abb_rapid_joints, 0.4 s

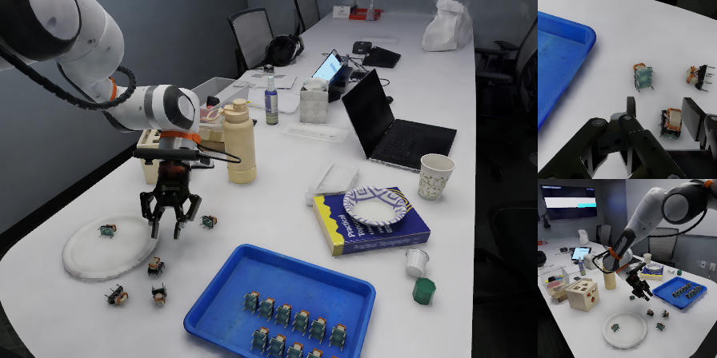R joints 19 56 -10 -84 3 89 -11, 464 68 102, -74 -22 -63, -30 95 2, 46. Camera 20 -385 641, 76 34 -56, 38 -92 -4
MoveAbsJ [19.2,56.0,-10.5,-83.5,2.6,89.0,-10.6], vmax, fine, tool0;
g_MoveTo 46.5;

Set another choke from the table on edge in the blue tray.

MoveAbsJ [18.5,60.1,-9.4,-78.4,7.8,84.3,-3.8], vmax, fine, tool0;
g_MoveTo 46.1;
